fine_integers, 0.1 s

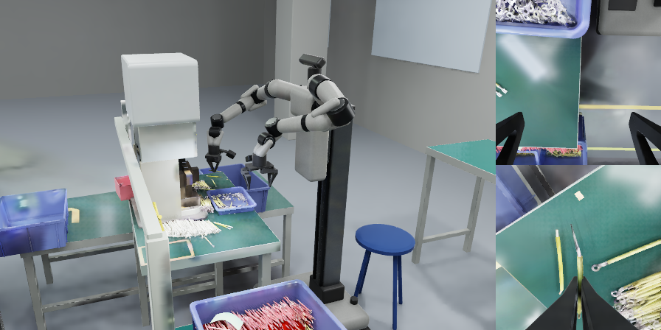R 376 -282 47, 1 -1 -100, 50 87 -1, 3. L 310 191 139, 1 1 -100, -100 -3 -1, 89. Camera 881 1718 824, -30 -89 -34, -95 32 0
37581,-28190,4654,8072,30230,-147,321,31028,19122,13950,-22470,21760,48,8915

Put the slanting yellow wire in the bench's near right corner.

36025,-31777,3443,10251,29643,-257,0,31028,19128,13950,-22469,21754,47,8897
